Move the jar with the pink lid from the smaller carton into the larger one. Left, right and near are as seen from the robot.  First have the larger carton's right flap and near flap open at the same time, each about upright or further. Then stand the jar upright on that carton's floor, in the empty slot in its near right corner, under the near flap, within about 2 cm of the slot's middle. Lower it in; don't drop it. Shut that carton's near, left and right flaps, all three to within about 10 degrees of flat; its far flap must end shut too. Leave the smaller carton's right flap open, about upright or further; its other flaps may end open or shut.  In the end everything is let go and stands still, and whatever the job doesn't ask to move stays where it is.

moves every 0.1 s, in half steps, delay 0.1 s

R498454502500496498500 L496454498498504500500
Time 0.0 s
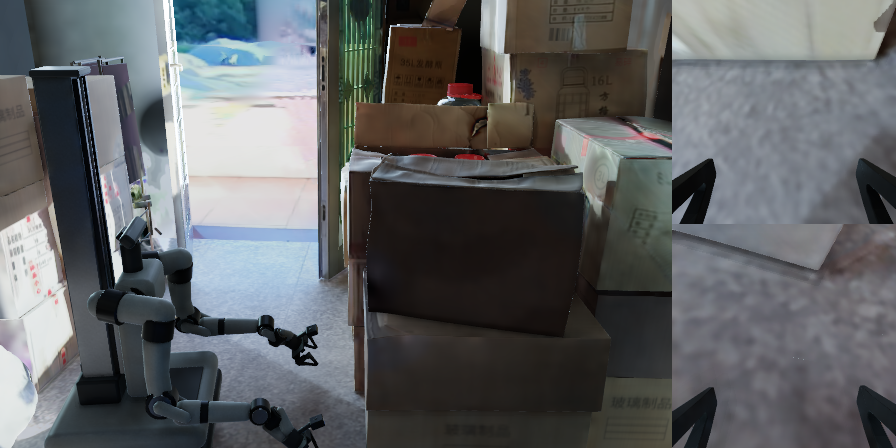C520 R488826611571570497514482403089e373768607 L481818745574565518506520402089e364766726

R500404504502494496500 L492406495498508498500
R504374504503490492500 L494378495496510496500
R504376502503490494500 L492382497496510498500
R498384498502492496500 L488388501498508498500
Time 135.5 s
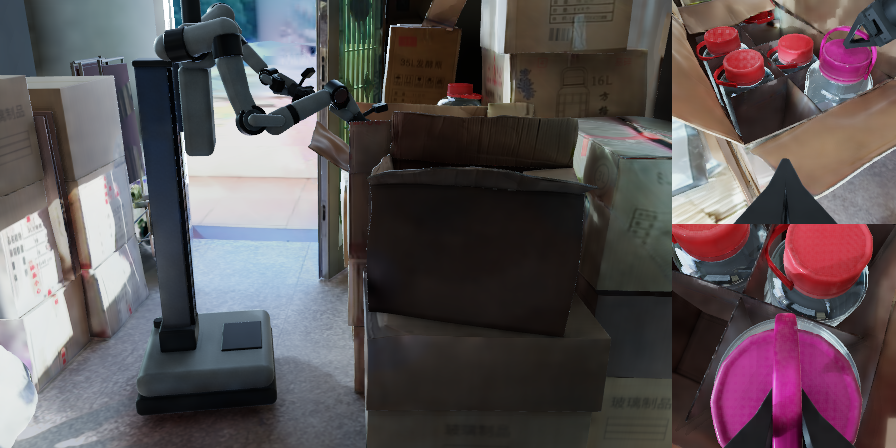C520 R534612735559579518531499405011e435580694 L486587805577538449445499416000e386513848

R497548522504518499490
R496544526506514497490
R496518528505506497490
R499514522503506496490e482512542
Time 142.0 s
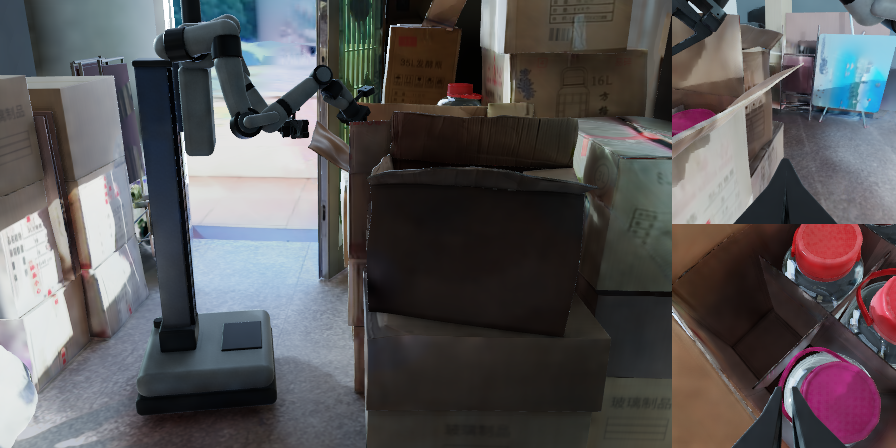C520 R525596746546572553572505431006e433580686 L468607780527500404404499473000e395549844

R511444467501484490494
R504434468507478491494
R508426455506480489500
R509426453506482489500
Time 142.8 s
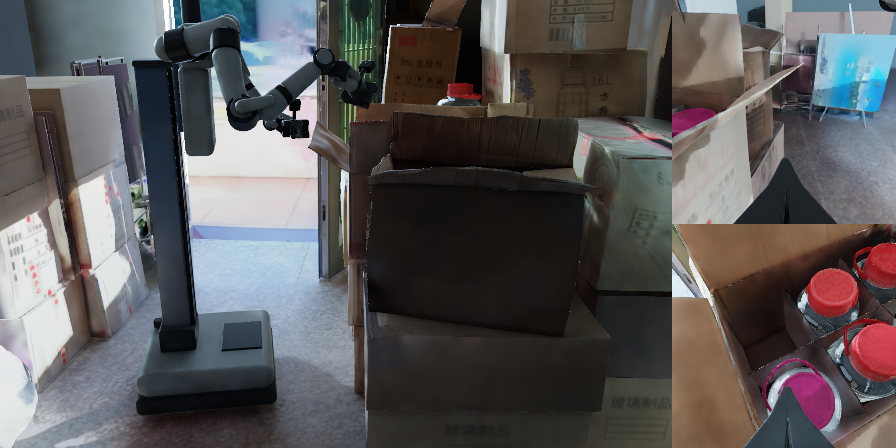C520 R526575732534561571589504454000e433570667 L468607781527500404404499473000e395549844

R499470437505492493500
R493496438e471490464
R493504432504500499500e467494465
R498508415503504496500
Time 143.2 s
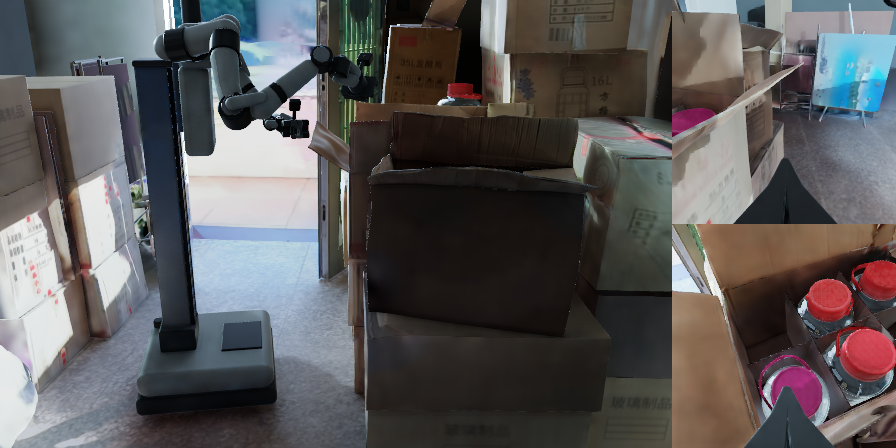C520 R524569720532556576592502460000e429568660 L468607781527500404404499473000e396549844

R498508445
R494520455500500500500
R493522451502498498500
R498524441502504498500
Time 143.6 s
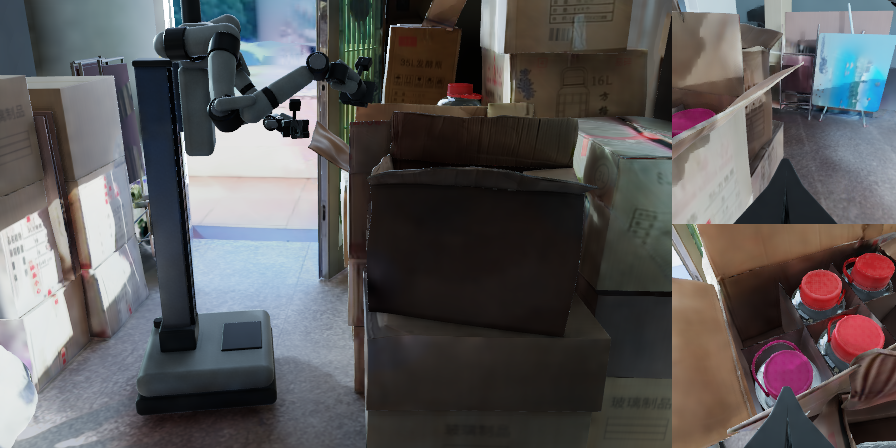C520 R523572709533554577592501460000e424569657 L468607781527500404404499473000e396549844

R497532467
R495532491
R499530496
R503524494
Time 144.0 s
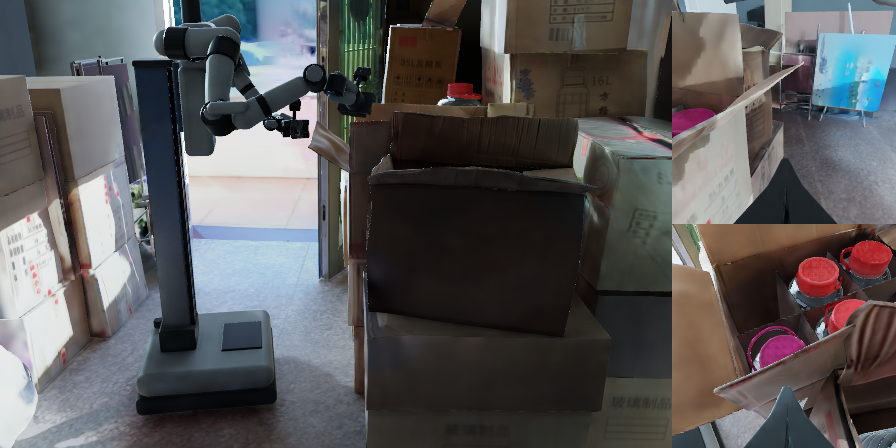C520 R522579704534553578591502459000e419571656 L468607780527500404404499473000e396549844

R505518495
R505516495
R505514495
R505514495
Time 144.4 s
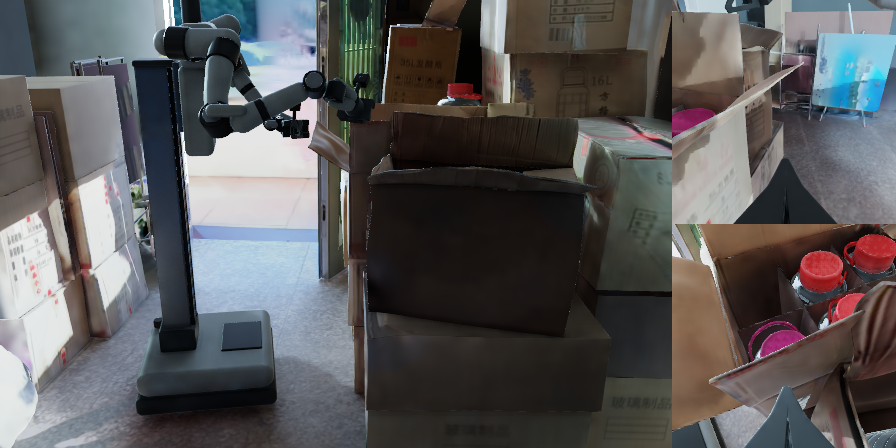C520 R521583703533553578592503460000e418572656 L468607780527500404404499473000e396549844

R507512495
R507512495
R507506495
R509500493
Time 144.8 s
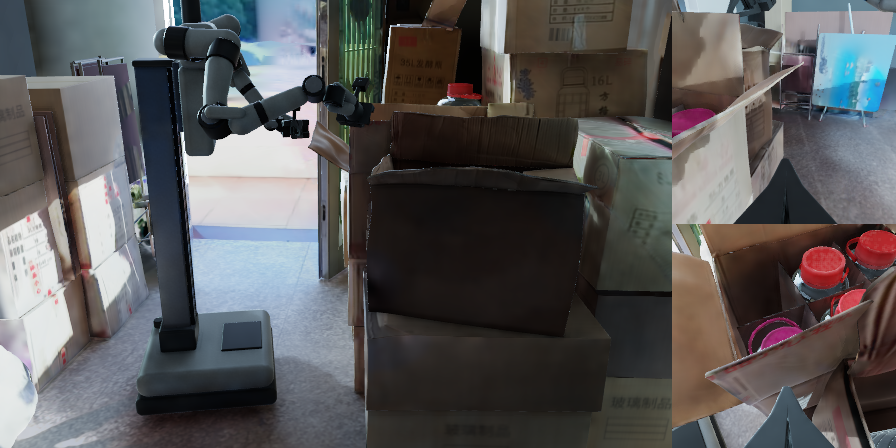C520 R521585704533553578592503460000e417573657 L468607780527500404404499473000e396549844

R509498493
R509496495
R509496495
R509496495
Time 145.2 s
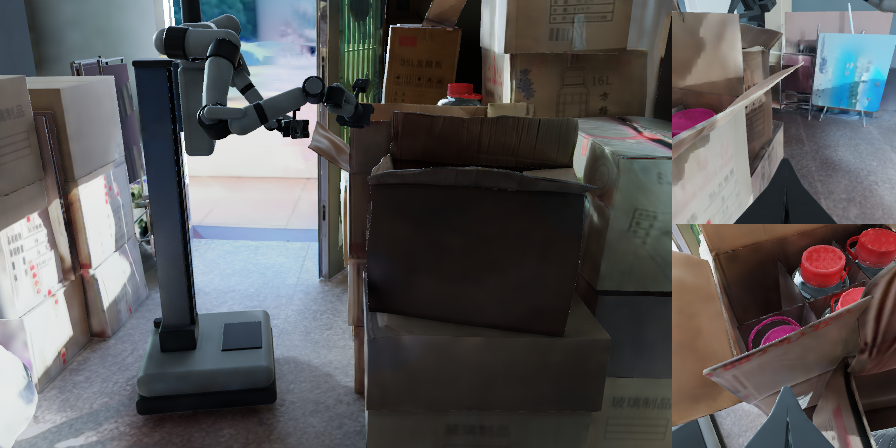C520 R521586703533553578591503459000e417574657 L468607780527500404404499473000e396549844

R506494499
R504496499
hold
hold
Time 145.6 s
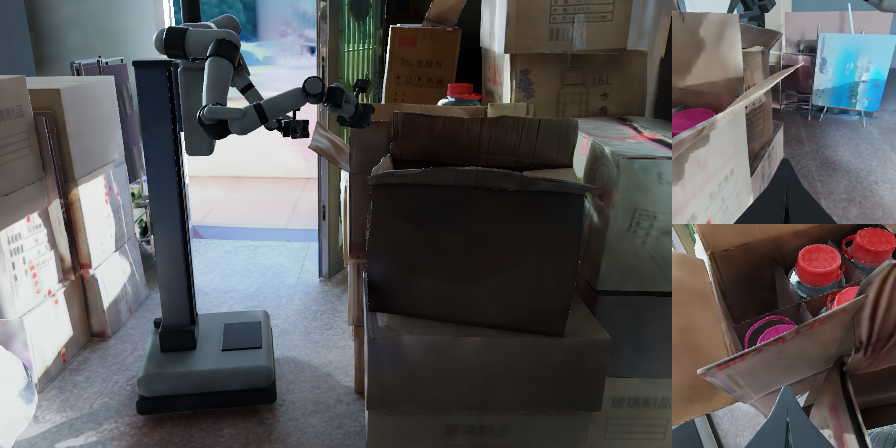C520 R522586703534553577591502458000e417574657 L468607780527500404404499473000e396550843

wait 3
L524510489
L550522477
L551520471
L551514467
L559514468
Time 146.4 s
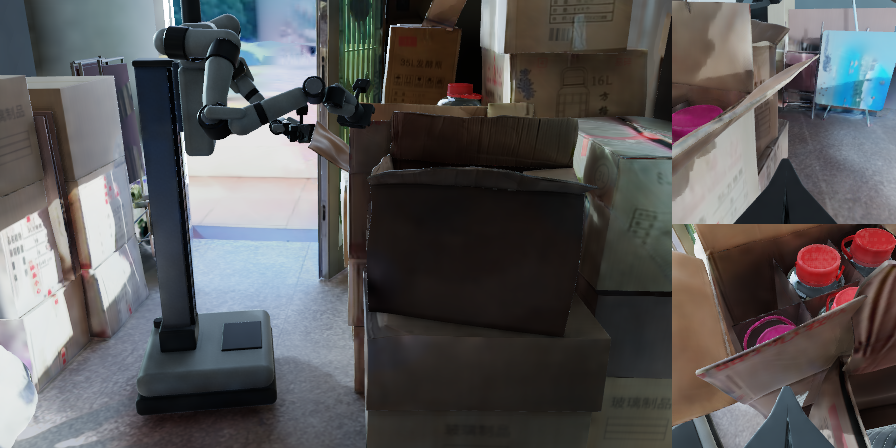C520 R522586703534553577591502458000e417574657 L475611777527501404404499473000e400555840

L550506477
L551460481
L562426491
L581412497504492499500
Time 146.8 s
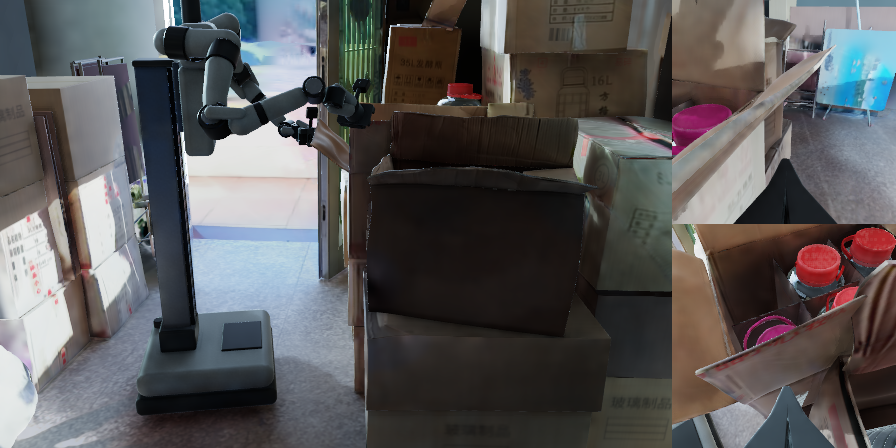C520 R522586703534553577591502458000e417574657 L485611774526502404404498474000e405558836

L583414496508486499500
L577440499516478504500
L571456498519474507500
L543474494514484504500
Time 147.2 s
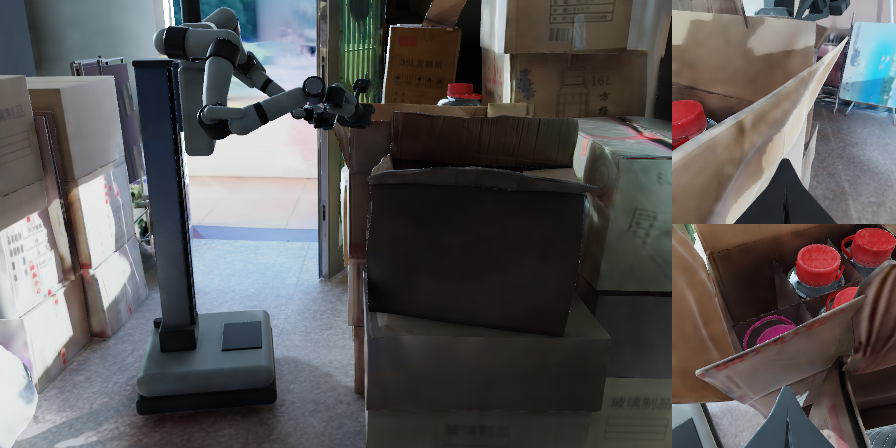C520 R522586703534553577591502458000e417574657 L502598774538510408408498462000e409550838

L545480494514484504500e510484501
L559490494517478510500e517486496
L548486493511484506500
L552484491512484504500
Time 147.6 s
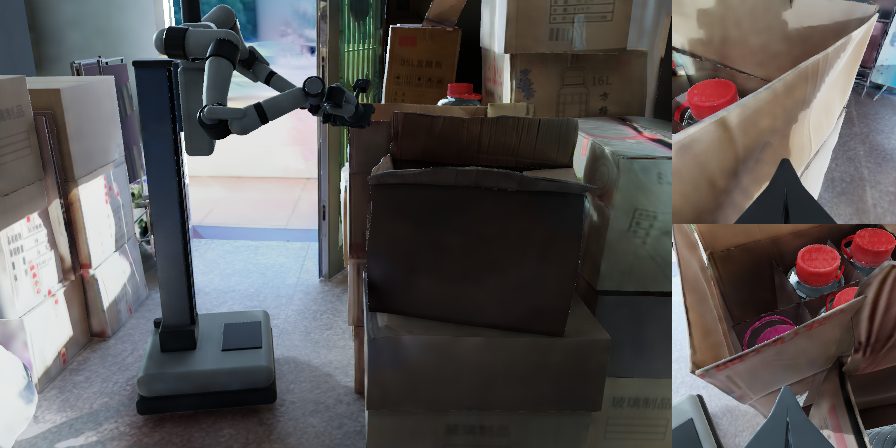C520 R522586703534553577591502458000e417574657 L511597774549523416414498450000e412546838

L566496491515476508500
L550492489511484506500
L548498487509484505500
L559518496515478510500
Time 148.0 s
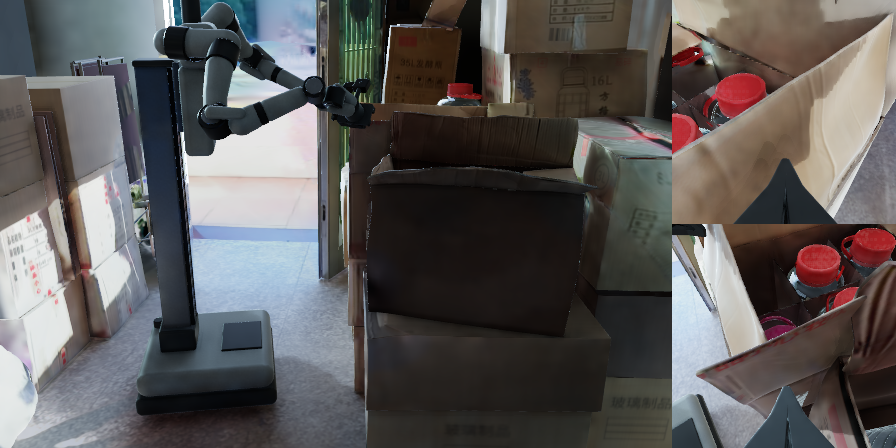C520 R522586703534553577591502458000e417574657 L522596773558532425421499439000e417545835

L545514494511482508500
L544512486509484507500
L555526494514478514500
L544518492511484510500
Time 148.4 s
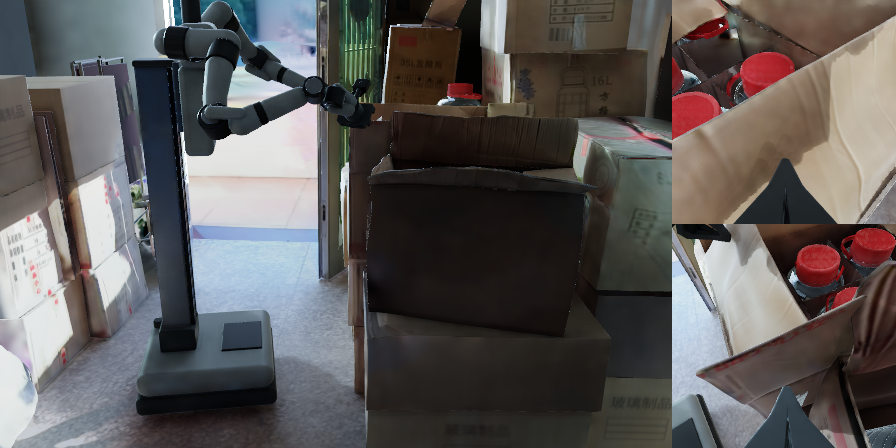C520 R522586703534553577591502458000e417574657 L531602773564544437430499428000e423546831

L538516485509484507500
L547536495512476512500
L533528493509482509500
L529528482505484509500
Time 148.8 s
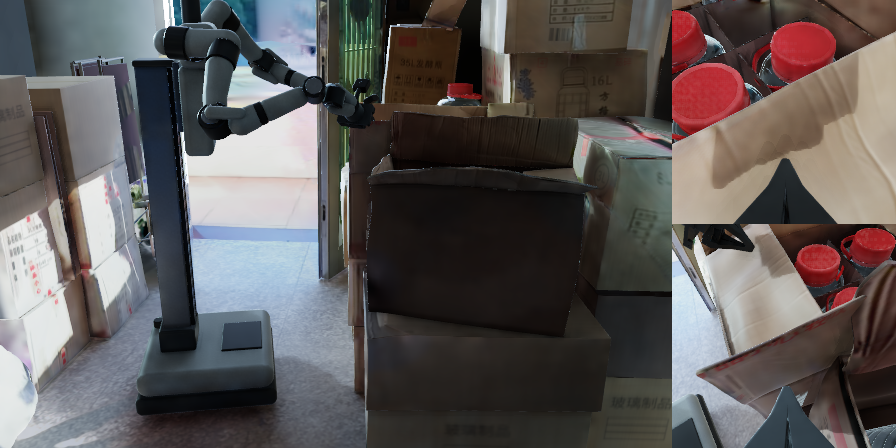C520 R522586703534553577591502458000e417574657 L539609773568554450441500419000e430548822

L531540492508480513500
L523534491507484511500
L514526484505488509500
L513528492505486509500
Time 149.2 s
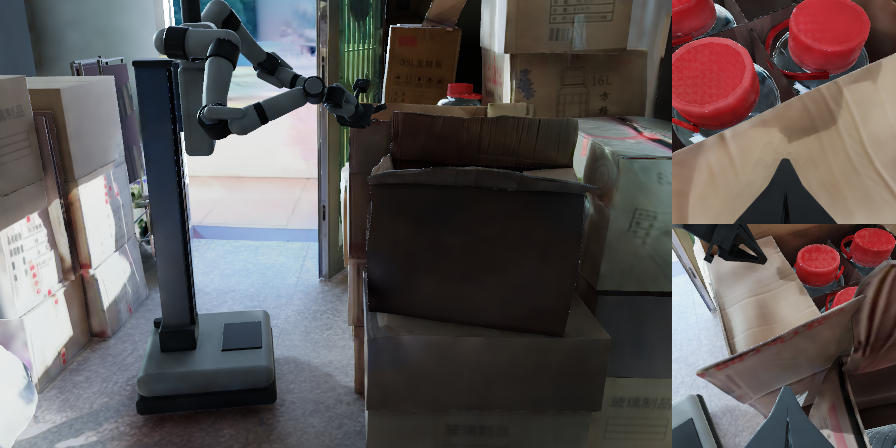C520 R522586703534553577591502458000e417574657 L544617772568562461451500413000e436550814

L511534495507486511500
L507518491503492506500
L505514491501492504500e505512478
L505516497501492504500e505512478
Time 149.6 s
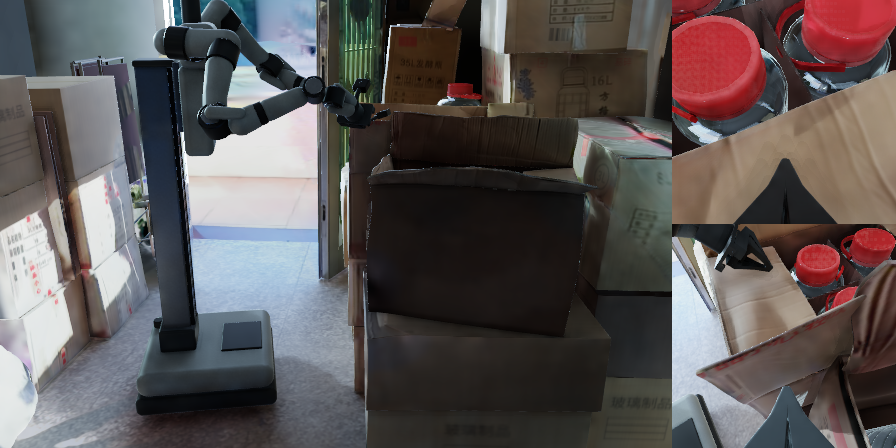C520 R522586703534553577591502458000e417574657 L546621772568566468458500409000e439551808

L501522496501492506500
L497522495503494506500
L503516496501494504500
L503514496501494504500
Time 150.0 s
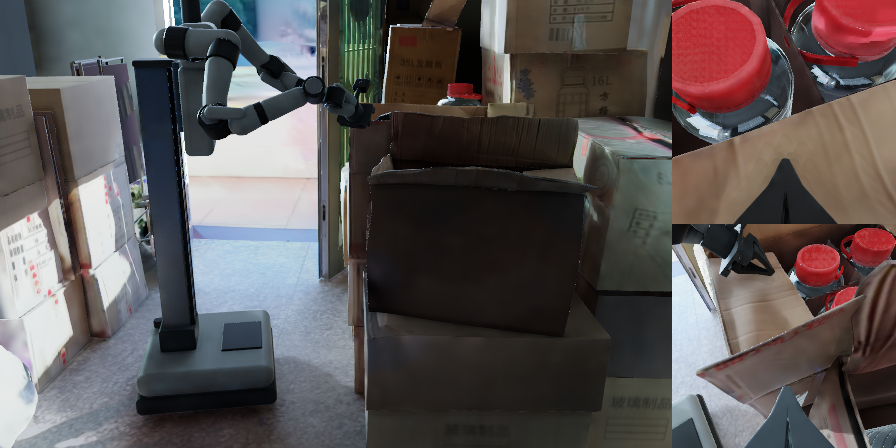C520 R522586703534553577591502458000e417574657 L547625772567569473462500407000e440552804

L503514494501494504500
L501508492
L501502494
hold
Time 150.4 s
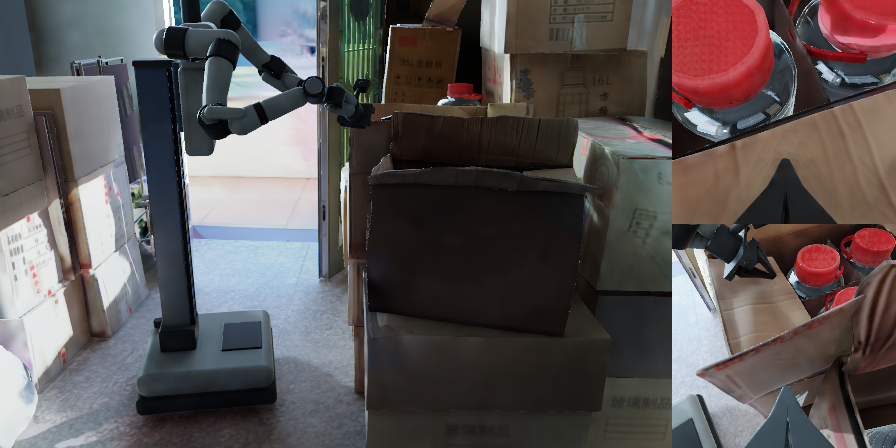C520 R522586703534553577591502458000e417574657 L547627771566571475465500406000e441552801

hold
hold
R501510504505508497500 L489474509499502496500
R503524506511516493500 L479448517497504494500
R501538510515520494500 L472434528497506492500
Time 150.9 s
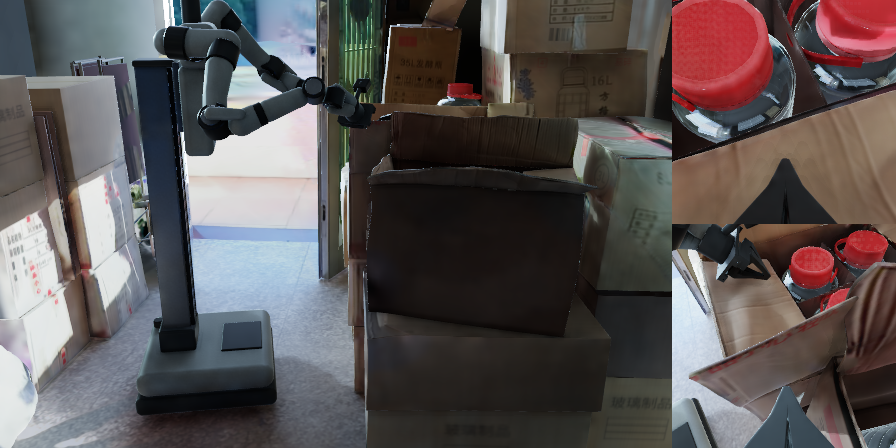C520 R523586703539551577589500455000e416575658 L546624771567569474464500407000e440552804

R495534507510514497500 L479458531499504494500
R497520522506508497500 L480456528499504494500
R501512536506508497500 L475444519497506494500
R499516550508508497500 L471430520497508492500
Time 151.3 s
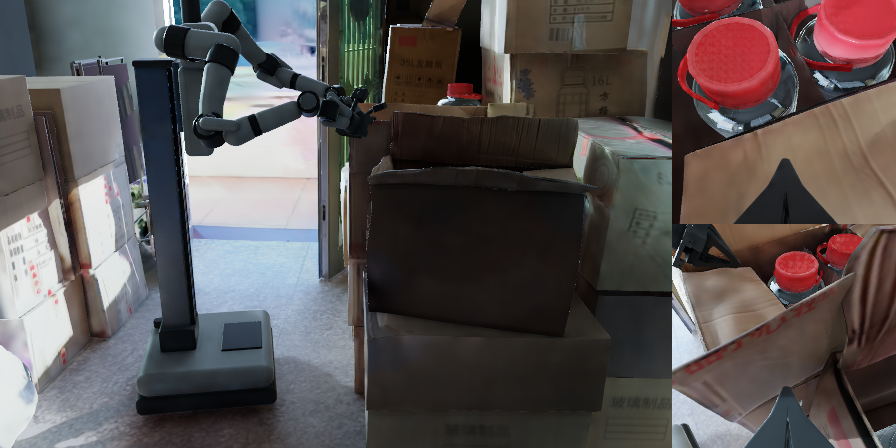C520 R524592705548545575584500446000e412581663 L542614776569566470461500408000e434550816

R495516536506506499500 L483450524499504494500
R496514544 L483456524499504494500e472488539
R499510563498500502500 L477448521495508493500e466486544
R496510584 L474434527493508491500
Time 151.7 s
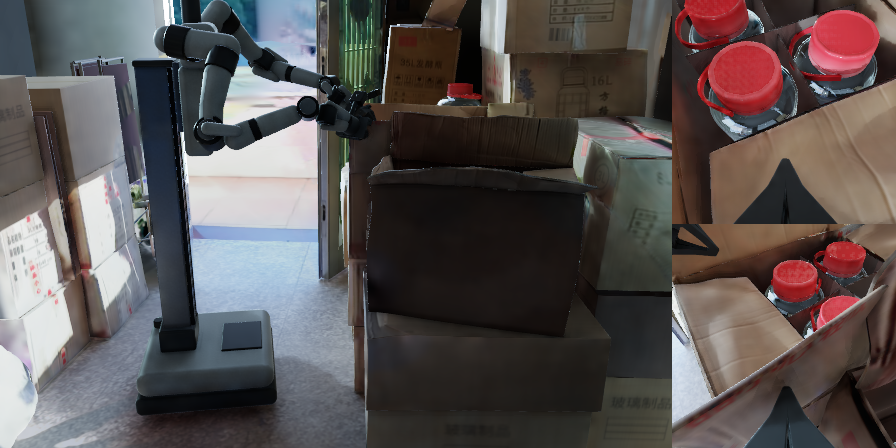C520 R524595713551543574582501443000e411584667 L538603779571561466457501410000e429547825

R501498555 L482458528497504495500
R503504551498500502500 L487458533497504494500
R502518559493500505500 L489448535493506491500
R499526577495498505500 L489434547493508489500
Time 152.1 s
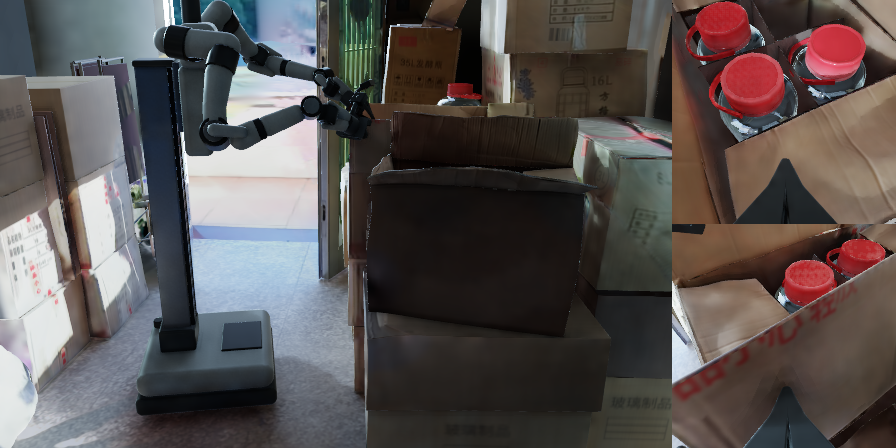C520 R524598725550546573582500443000e414585671 L534596785572558462453500412000e423543832

R502516547 L493454537497504494500
R503528537495502505500 L493456537495504493500
R504542541493502505500 L493450537491508491500
R498556556493498507500 L492442553491508489500
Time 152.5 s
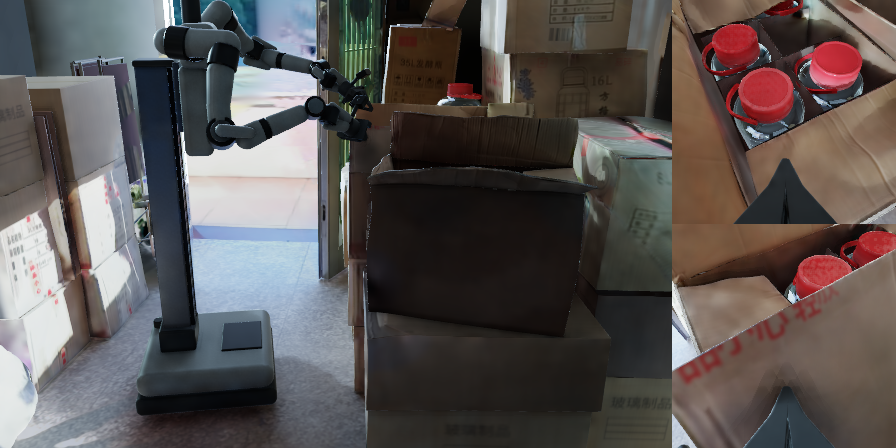C520 R525603735549550572582500443000e417586674 L533587793574552457450500413000e418538838

R499538534495500505500 L492462541497504494500
R503534525495500503500 L491466537497504495500
R505542521495500503500 L491458539493508493500
R500558530495500505500 L492446557491508489500
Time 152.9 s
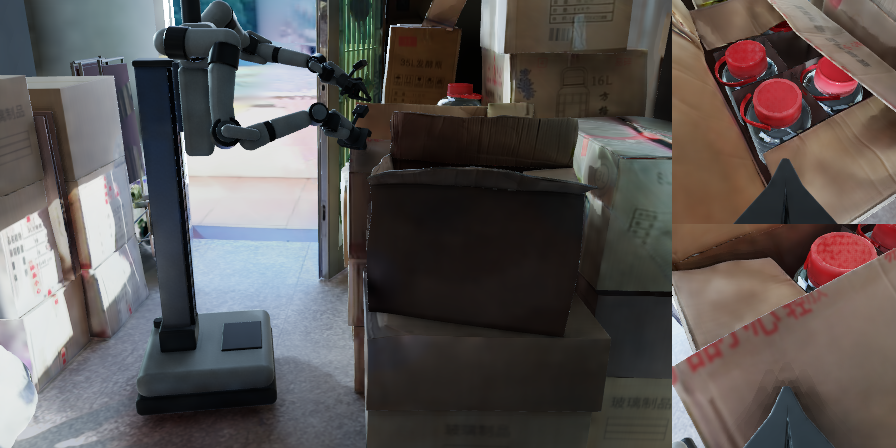C520 R525613742547554569582501443000e419586678 L532579802575548453447500415000e413533842

R497536520 L494466542495504493500
R498524512498500502500 L492500543
R501522506496500501500 L492518553
R499530506 L493518566498498500500e485514508
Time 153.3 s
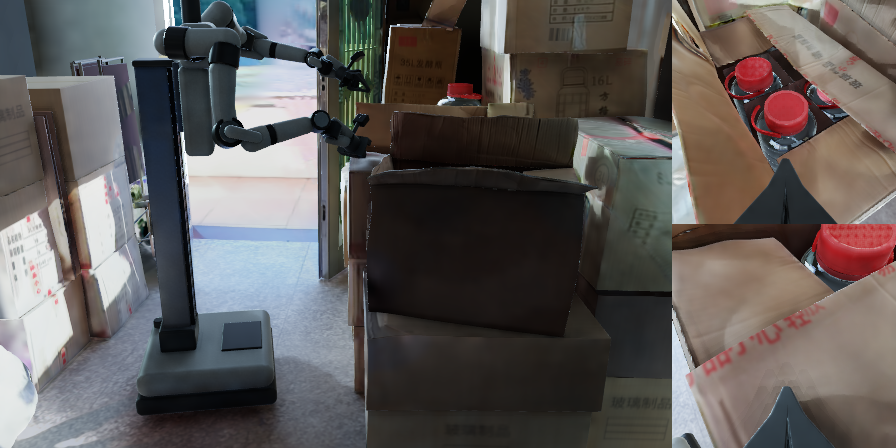C520 R525621745546557568582501443000e420587681 L531574811575543449444500417000e409530844

R497524508 L493522568e485516506
R499516506 L491536561
R497516506498498502500 L489550563499498504500
R495516503 L494532544
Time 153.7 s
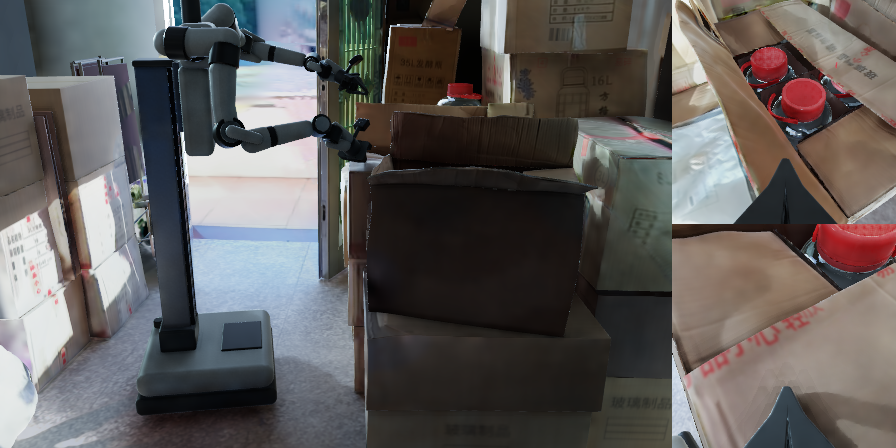C520 R525624746546558567582500443000e421587681 L530579824576543451445500416000e408533845

R485502490 L498534518
R475488476 L499552504500500498500
R475488478 L496556499
R472482470 L494558483
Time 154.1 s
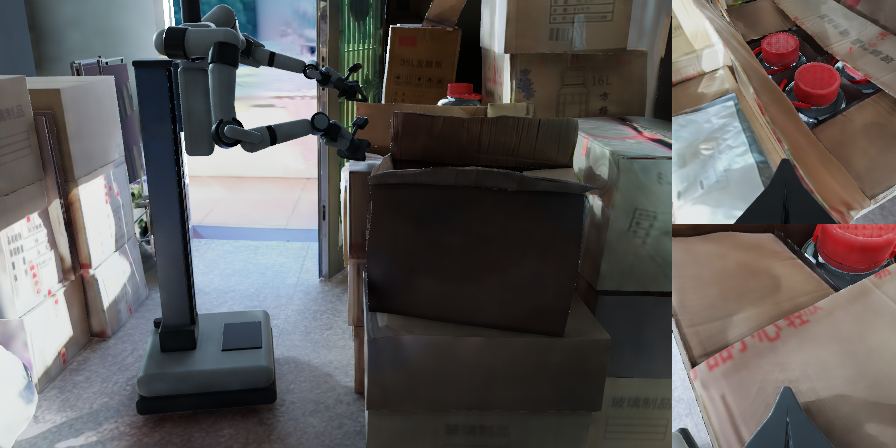C520 R524622744547558566582499443000e420586680 L529587830576543452447501415000e408537844

R462474468503500506500 L497554463
R459464462 L498562453
R469482473 L493556463
R465482473 L493524452
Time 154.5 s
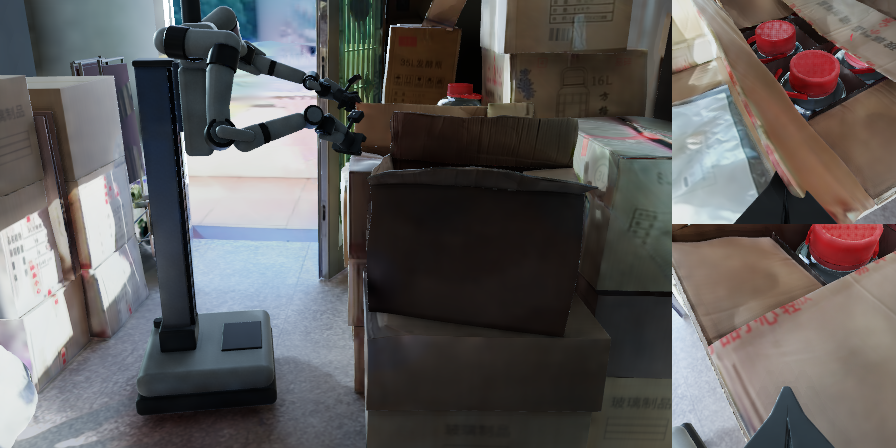C520 R520615737547558566582499442000e415586674 L529597825577543452447501415000e409543842

R458472466 L497492437
R457462462 L498480425
R458468466 L497482425500502502500
R456472470501496504500e469484461 L495482423501502506500
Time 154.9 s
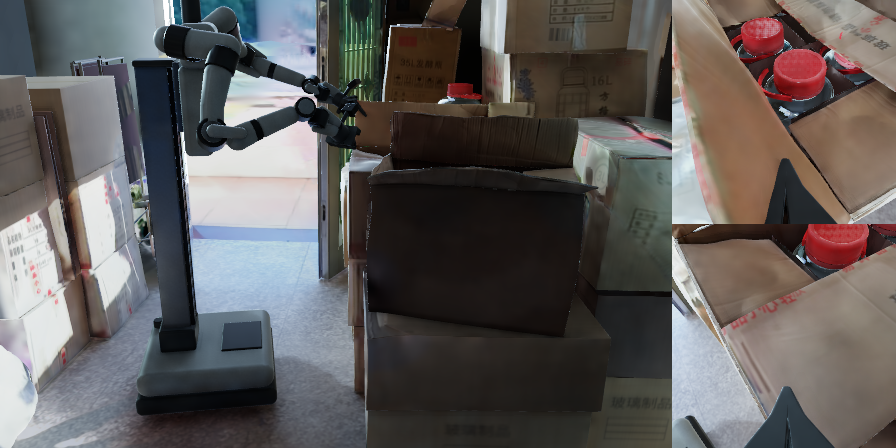C520 R515608730547558566582499442000e410585669 L528598815577544454448501415000e409544842

R456470466e469482461 L494478416501502506500
R467482477 L498480441e505502497
R481498491 L499490439501502506500e509508491
R483508506501496506500 L497500433503500510500
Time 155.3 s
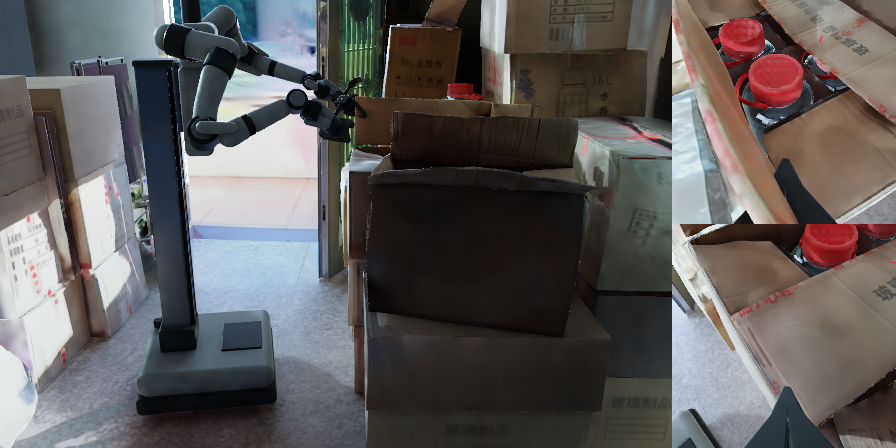C520 R510602724548558566582498442000e406583663 L528596803575548454448501415000e411543841

R487506506501496504500 L496502413505502511500
R489504507 L495498433503504506500
R489502507 L497508437503504506500
R489504507 L497522437505502509500
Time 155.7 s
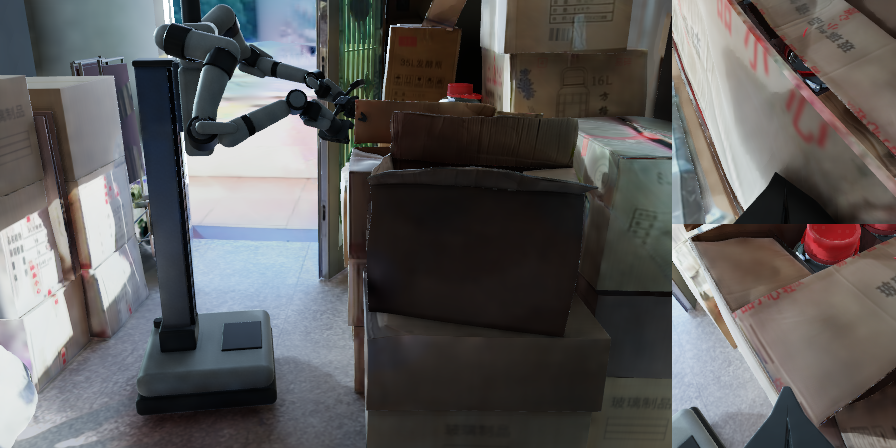C520 R510603724547559566582499443000e406583663 L527598791572554456448500415000e414546838

R491502505e502488486 L495530419505504511500
R493500503e504486486 L496520441503504508500
L498526455505502507500
R504496499 L500540458507500509500
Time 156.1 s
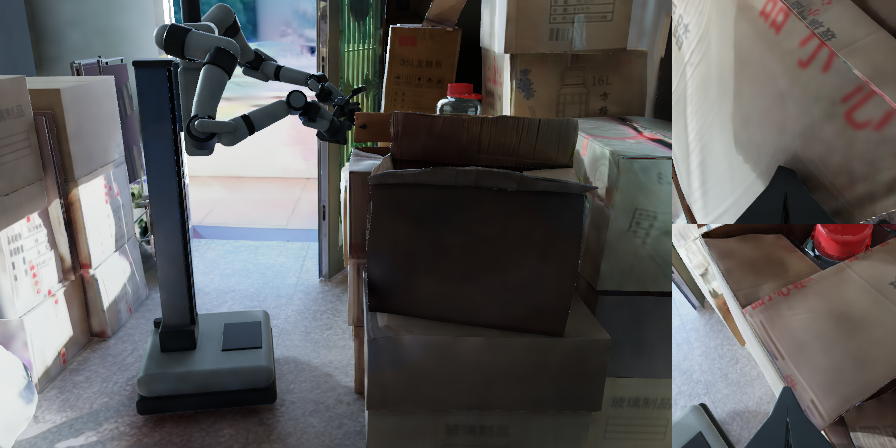C520 R508604724544559567583502444000e406582661 L527602780568559457447500415000e419549833

R504496501 L494558443506502513500
R502498500 L493540452503504508500
L495542463503502506500
L496556471507500509500
